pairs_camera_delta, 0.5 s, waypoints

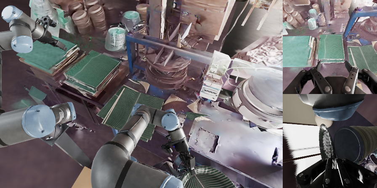R 251 384 781, 36 91 -18, -17 25 95, 9. L -498 -287 980, 20 19 96, 89 38 -26, 88. Camera 1061, 0 -61 -79

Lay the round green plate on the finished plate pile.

R: position x=+0 y=+47 z=+53 rotation rx=+1.9 ry=-0.2 rz=+0.5 grip=-9
